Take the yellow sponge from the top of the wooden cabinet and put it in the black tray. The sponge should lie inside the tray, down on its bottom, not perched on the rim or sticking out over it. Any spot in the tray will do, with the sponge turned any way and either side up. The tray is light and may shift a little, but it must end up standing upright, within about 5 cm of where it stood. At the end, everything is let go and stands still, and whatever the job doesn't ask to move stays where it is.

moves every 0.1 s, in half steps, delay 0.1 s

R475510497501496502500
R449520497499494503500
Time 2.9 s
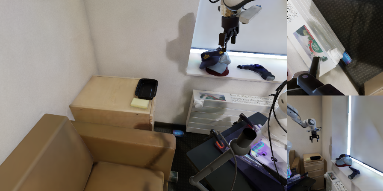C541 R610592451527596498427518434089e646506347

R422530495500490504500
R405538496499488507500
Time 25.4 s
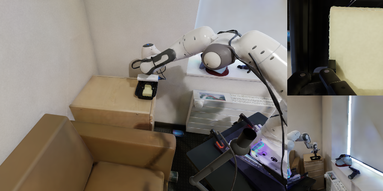C541 R507691486501600499402502517058e582573409

R493508505
R497506503
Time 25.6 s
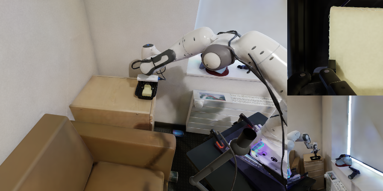C541 R506692486501600500401501517058e582574409

hold
hold
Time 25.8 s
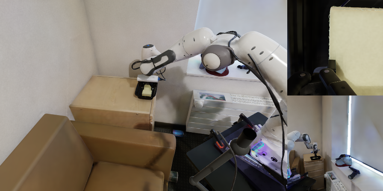C541 R506692487500600500401500517058e582574409

hold
hold
R499498498498500501522
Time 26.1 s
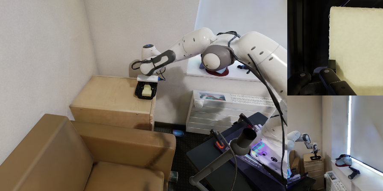C541 R506692487500600501401500517057e582574409

R499498498498500501522
R499496498498500501522
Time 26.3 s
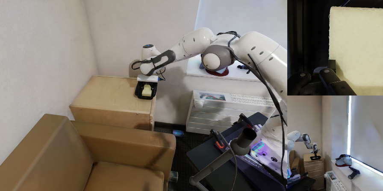C541 R506692486500600500401500517064e582574409

R502496499498500501515
R502472499500500500506
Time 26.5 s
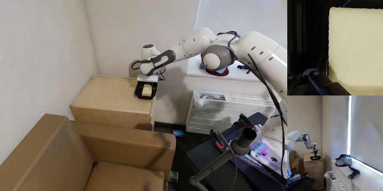C541 R506692486500600500401500517080e582574409

R502448499
R502402499
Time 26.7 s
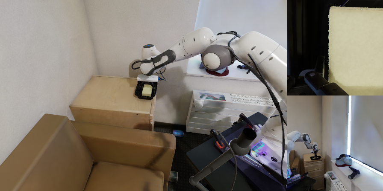C541 R506691487499600501401499517079e582574409

R505362496
R513332488
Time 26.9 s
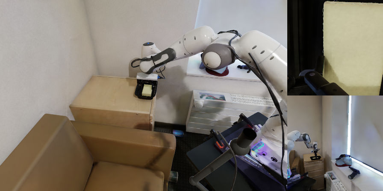C541 R503685489497600502401497516079e583570409

R522320480495502493500
R531368476494502492500
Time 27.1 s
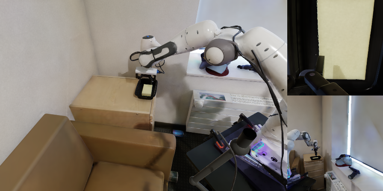C541 R502672490496600502401496516079e584565408

R537420474494500492500
R537470474494500492500
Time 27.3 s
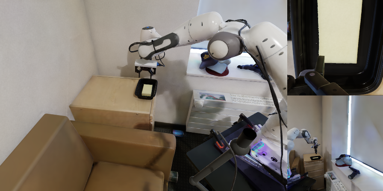C541 R502664489496600502401496517079e585561407

R536496477496500491500
R533502480496500491500
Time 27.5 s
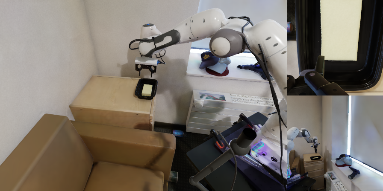C541 R502662489497600501401496517079e585558406

R528496484497500493500
R523490486498500494500
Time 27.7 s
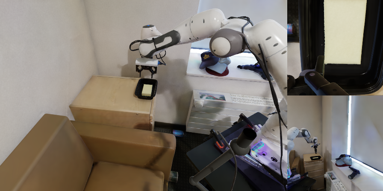C541 R504664488498600500401498517079e585558406

R518486491
R513486495
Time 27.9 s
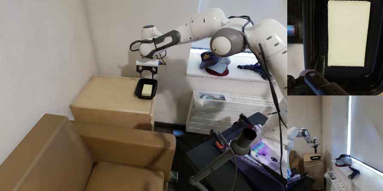C541 R505664487498600500401499517079e586557406

R507492497
R504498498
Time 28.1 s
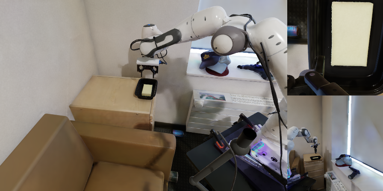C541 R506662486499600499401499517079e586556406

R500504500
R499506503
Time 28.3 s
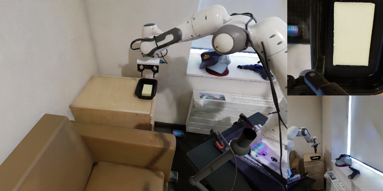C541 R507661486500600499401500517079e586555406

R495506504
R495504504
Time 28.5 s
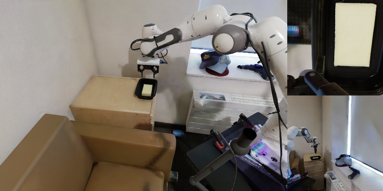C541 R507662486500600499401500516079e586555405

R493504505
R495504504
R496504506
R496504506
R496504506
R493504505
R493504505
R493502505
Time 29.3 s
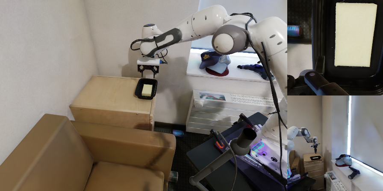C541 R507662486500600499401501516079e586555405

R493502505
R495500504
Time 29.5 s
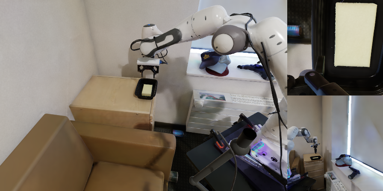C541 R507662486500600499401500516079e586555405

R495500504
hold
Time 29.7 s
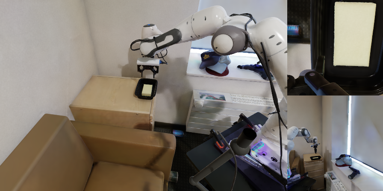C541 R506662486500600499401500516079e586556406

hold
hold
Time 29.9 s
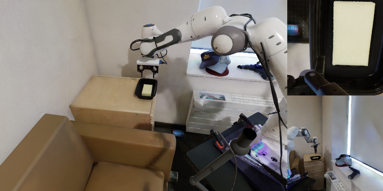C541 R506662487500600500401500516079e586556406

hold
hold
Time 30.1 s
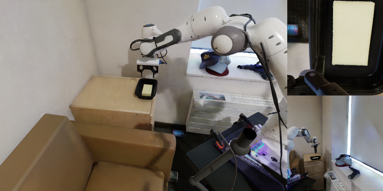C541 R506662487500600500401500516079e586556406

hold
hold
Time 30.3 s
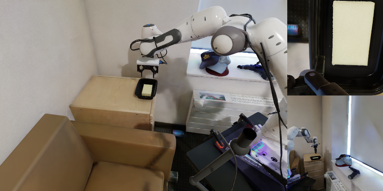C541 R506662487500600500401500516079e586556406

hold
hold
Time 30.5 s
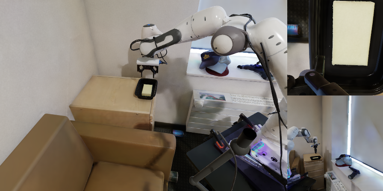C541 R506662487500600500401500516079e586556406

hold
hold
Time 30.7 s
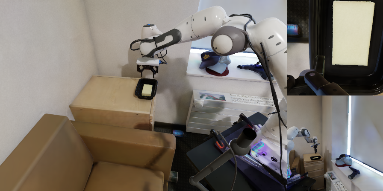C541 R506662487500600500401500516079e586556406

hold
hold
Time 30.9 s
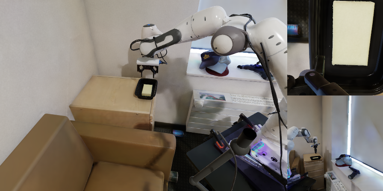C541 R506662487500600500401500516079e586556406

hold
hold
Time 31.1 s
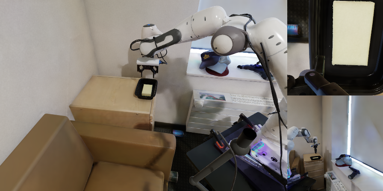C541 R506662487500600500401500516079e586556406

done
